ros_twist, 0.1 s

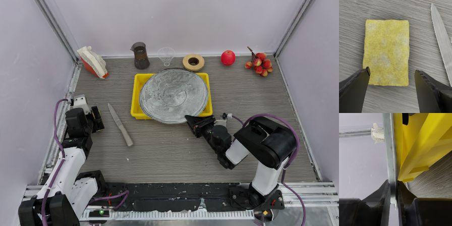R 305 -42 84, 86 48 -18, -15 -11 -98, 9. L 272 382 89, 79 30 -54, 34 -94 -1, 53. Camera -115 2 853, 50 5 -87, 5 -100 -3

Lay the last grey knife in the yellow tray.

right_twist: {linear: {x: 0.000, y: 0.000, z: 0.000}, angular: {x: 0.00, y: 0.00, z: 0.00}}
right_gripper: {position: 0.000}
left_twist: {linear: {x: -0.038, y: -0.245, z: 0.005}, angular: {x: 0.08, y: -0.30, z: 0.29}}
left_gripper: {position: 0.052}
